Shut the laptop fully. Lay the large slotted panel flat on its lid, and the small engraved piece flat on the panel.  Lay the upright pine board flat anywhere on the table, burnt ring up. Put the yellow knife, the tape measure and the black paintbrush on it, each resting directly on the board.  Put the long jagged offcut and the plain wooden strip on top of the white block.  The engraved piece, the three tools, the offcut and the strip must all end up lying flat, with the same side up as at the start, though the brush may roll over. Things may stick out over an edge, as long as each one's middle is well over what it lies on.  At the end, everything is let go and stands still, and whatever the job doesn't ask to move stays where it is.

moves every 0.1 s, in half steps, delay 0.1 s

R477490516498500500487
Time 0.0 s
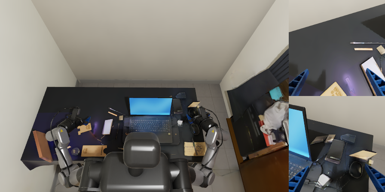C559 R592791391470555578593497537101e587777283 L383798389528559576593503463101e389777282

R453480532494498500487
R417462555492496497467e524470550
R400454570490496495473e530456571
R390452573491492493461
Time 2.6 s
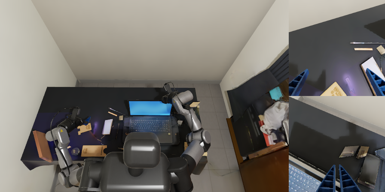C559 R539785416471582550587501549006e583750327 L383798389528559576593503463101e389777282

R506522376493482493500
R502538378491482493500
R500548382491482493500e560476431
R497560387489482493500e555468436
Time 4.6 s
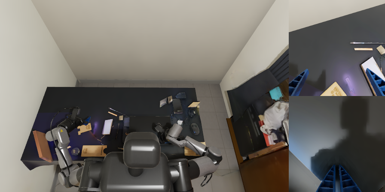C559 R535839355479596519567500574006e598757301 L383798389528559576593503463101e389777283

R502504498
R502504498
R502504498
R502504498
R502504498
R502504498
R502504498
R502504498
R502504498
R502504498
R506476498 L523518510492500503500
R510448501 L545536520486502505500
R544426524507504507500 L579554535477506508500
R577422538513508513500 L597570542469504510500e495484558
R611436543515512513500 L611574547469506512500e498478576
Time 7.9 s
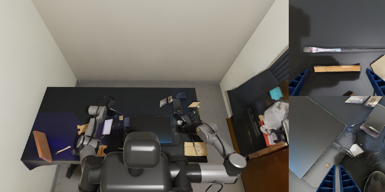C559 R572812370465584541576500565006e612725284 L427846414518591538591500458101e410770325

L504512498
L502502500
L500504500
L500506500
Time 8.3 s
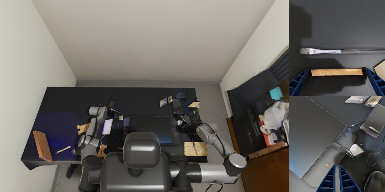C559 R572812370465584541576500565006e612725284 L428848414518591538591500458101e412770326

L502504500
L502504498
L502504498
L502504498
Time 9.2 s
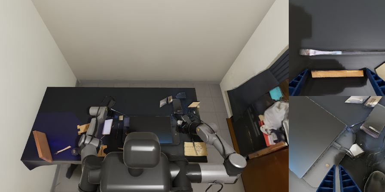C559 R572812370465584541576500565006e612725284 L428849415518590539591500458101e412770326

L500504496
L500504496
L500504496
L500504496
L500504496
L500504496
L500504498
L500502498500500500489
L500498496500500500489
L498500496500500500481
L496500498500500500486
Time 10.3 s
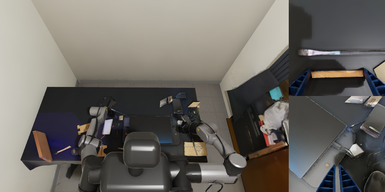C559 R572812370465584541576500565006e612725284 L428849415518590539591500458091e412770326

L496500500500500500490
L496500500500500500490
L496500500500498502490
L496482500
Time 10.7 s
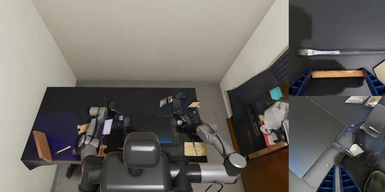C559 R572812370465584541576500565006e612725284 L428849415518590539591500458090e412770326

L496464500
L498452506
L500450506
L500468506
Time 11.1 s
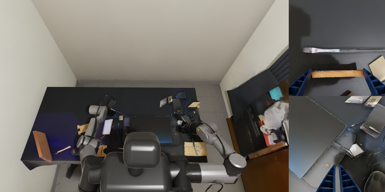C559 R572812370465584541576500565006e612725284 L428843414517591538591500458090e410770325

L498486506
L500494504
L500494504
L500494504
L500494504
L500496502
hold
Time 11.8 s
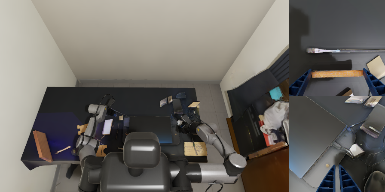C559 R572812370465584541576500565006e612725284 L428840414517591538591500458090e408770325

hold
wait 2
L492486477500504500490
L486472453500506500490
L474474420498510500490
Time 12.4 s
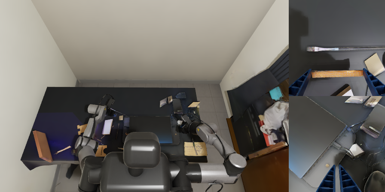C559 R572812370465584541576500565006e612725284 L427837412518590538590500457090e406770322

L470480397498512500490
L468512403500510500490
L474540420500508500490e450504426
L488552451e471500458
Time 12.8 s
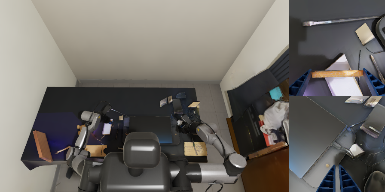C559 R572812370465584541576500565006e612725284 L422836394521590537587500450090e395774307

L494550479
L502532496500502500514
L502516498500502500513
L502504500500500500509
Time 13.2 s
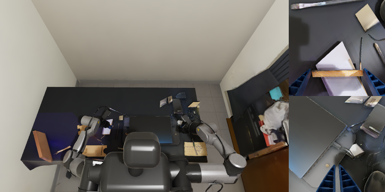C559 R572812370465584541576500565006e612725284 L420843390521591536586500449096e392774303

L504502498
L504502498
L504502498
hold
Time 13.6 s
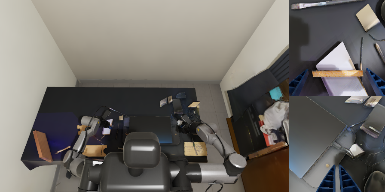C559 R572812370465584541576500565006e612725284 L421844390521591537586500449100e392774303

hold
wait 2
L497474494498504500500
L495448488498508500500
L474446452493528507500
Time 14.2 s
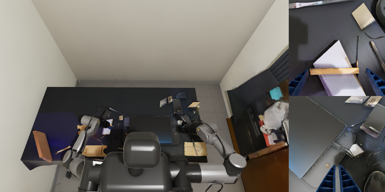C559 R572812370465584541576500565006e612725284 L421841388522591535585499447100e390773302

L461458411485546513500
L445474385482554519500e424424468
L446478379484560521500e425414464
L440490369484562525500
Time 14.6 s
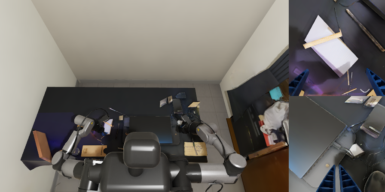C559 R572812370465584541576500565006e612725284 L413833370523596518562500422100e379762297

L446494369486562525500
L446496371490560525500
L446494373492560525500e458394452
L458494400494546520500e466396469
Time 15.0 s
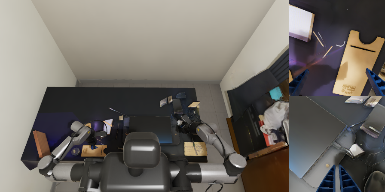C559 R572812370465584541576500565006e612725284 L402831344509600503521501402100e370748287

L466496423495534516500
L483500462499518508500
L495500488
hold
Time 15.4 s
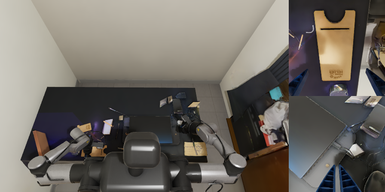C559 R572812370465584541576500565006e612725284 L397831331500600500500500400100e366734283

hold
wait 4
L500520502
L500542502
L502566500
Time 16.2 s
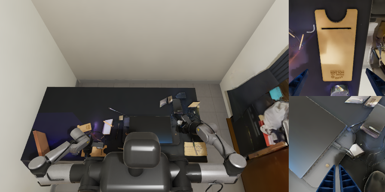C559 R572812370465584541576500565006e612725284 L396833332500600500500500400100e366737283

L502578500
L502566498
L502550498
L502526502
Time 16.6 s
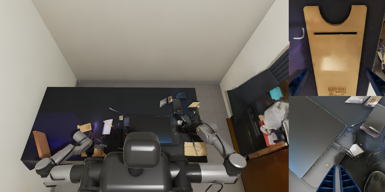C559 R572812370465584541576500565006e612725284 L396846332500600500500500400100e368747282

L504512500
L500506502e499496510
L500506498e499494510
L498502498498502502460
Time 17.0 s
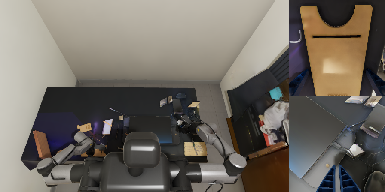C559 R572812370465584541576500565006e612725284 L397849332500600500500500400100e369749283

L500500500498502500460
L500502498500500500460
L500502498500500500460
L500502498500500500460
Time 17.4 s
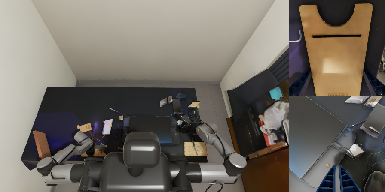C559 R572812370465584541576500565006e612725284 L397849332500600500500500400088e369748284

L500482498
L500464498
L498456502
L498456502
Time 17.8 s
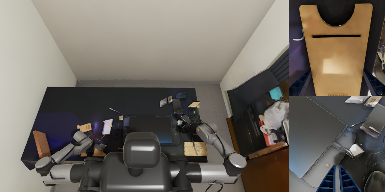C559 R572812370465584541576500565006e612725284 L397845332500600500500500400088e368745284

L500474502
L500490500
L500498498
hold
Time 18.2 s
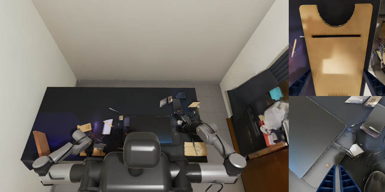C559 R572812370465584541576500565006e612725284 L397840332500600500499500400088e367741284

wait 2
L525480510
L549462520
L591450542
L614448549
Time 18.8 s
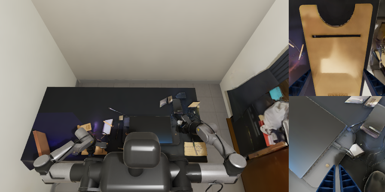C559 R572812370465584541576500565006e612725284 L403835334499600499501499400088e368743288

L630462557e546548604
L626476556e552514625
L628488555
L628494557
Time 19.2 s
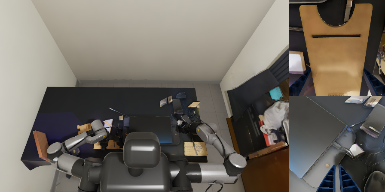C559 R572812370465584541576500565006e612725284 L431829345500600500501500400088e381751311

L632498555
L632496555
L634496555e619490592
L634498555
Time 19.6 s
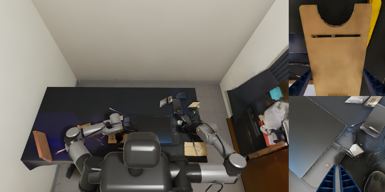C559 R572812370465584541576500565006e612725284 L455829355500600499500499400088e398752330

L634498555
L634498553
L613514545e624480530
L593530536e609480517
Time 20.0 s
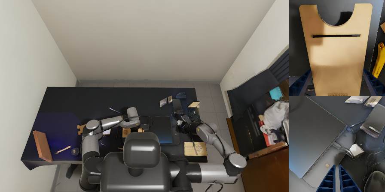C559 R572812370465584541576500565006e612725284 L482829365501600500500500400088e424752341

L546542524
L517548507
L498534502500500502514
L500516498498500500514e507482507
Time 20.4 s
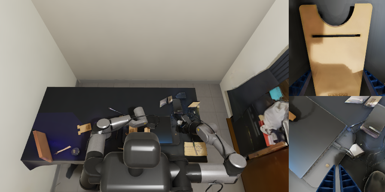C559 R572812370465584541576500565006e612725284 L491838369500600500500500400089e437751343

L502504500500500500512e503476508
L496500506
hold
hold
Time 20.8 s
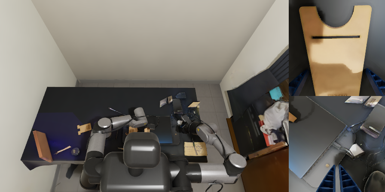C559 R572812370465584541576500565006e612725284 L491839369500600500500500400100e437749343

hold
L492474501
L484450503
L445458510500494498500
L407480512500492498500e411462505
L372496514500488500496e394462495
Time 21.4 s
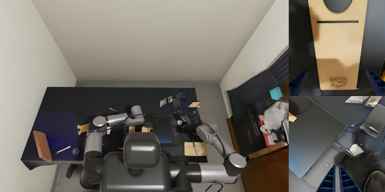C559 R572812370465584541576500565006e612725284 L481832370501600499503499400100e426744344

L364498515500490502500
L361500511500488502494
L363502509500488500500
L363500511500490500495
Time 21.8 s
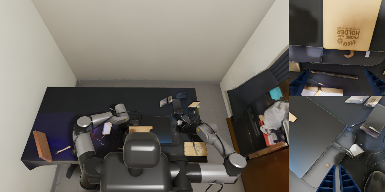C559 R572812370465584541576500565006e612725284 L452831374500600500510500400095e405738339

L363500511498488500500
L365500511498486500495
L362500513500486500500
L364500513500488500495
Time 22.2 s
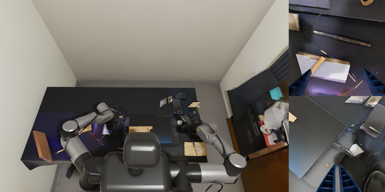C559 R572812370465584541576500565006e612725284 L424831376500600500517500402089e390734331

L364500513500488500500
L362500513500486500500
L362498513500486500500
L364498513500486500494
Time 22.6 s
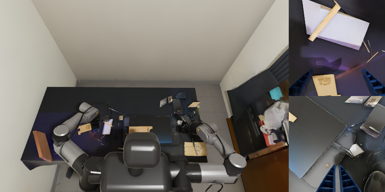C559 R572812370465584541576500565006e612725284 L400831379500600499524499403086e383733325

L366500513502486500494e491520485
L395500509500488500500e498522494
L423502504500490500500
L469502506
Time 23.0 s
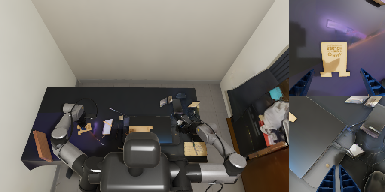C559 R572812370465584541576500565006e612725284 L375830381499600500531500405081e381735322

L490502499
L504502500
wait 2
L502522500
L502544500
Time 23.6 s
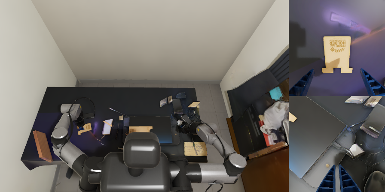C559 R572812370465584541576500565006e612725284 L372831382500600501532501405081e383737323

L502568496
L500580496
L498570494
L498552496
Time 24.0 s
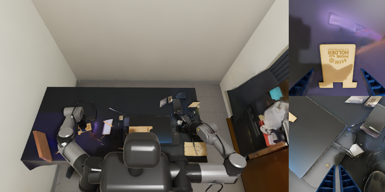C559 R572812370465584541576500565006e612725284 L373845381500600500532500405081e387744326

L498528498
L502512498
L500504500
L500504500
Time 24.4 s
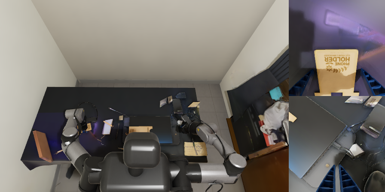C559 R572812370465584541576500565006e612725284 L372849381500600500532500405081e390748327

L500504500500502498460
L500504500500502500460
L502504500498500500460
L502502500498500500460
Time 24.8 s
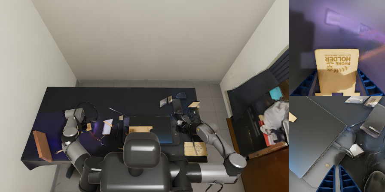C559 R572812370465584541576500565006e612725284 L372849381500600500532500405067e391748327

L502504498500500500460
L502504498500500500460
L502486496
L502468496
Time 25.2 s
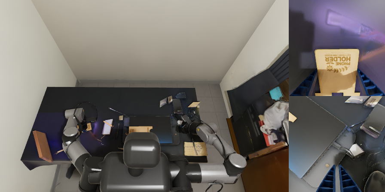C559 R572812370465584541576500565006e612725284 L373848381501600500532500405067e390747327

L496456498
L496454502
L498472502
L498490502
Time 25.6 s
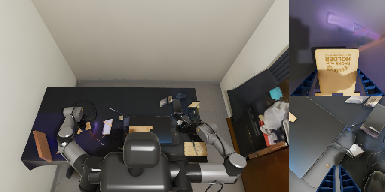C559 R572812370465584541576500565006e612725284 L372841381500600500532500405066e386743325

hold
hold
L522482496500502500490
L545464494500504500490
L575450494500508500490
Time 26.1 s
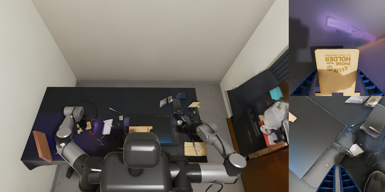C559 R572812370465584541576500565006e612725284 L377837381500600500532500405066e384739324

L597446492500510500490
L617456492500512500490
L623468488500512500490
L632484487500514500490
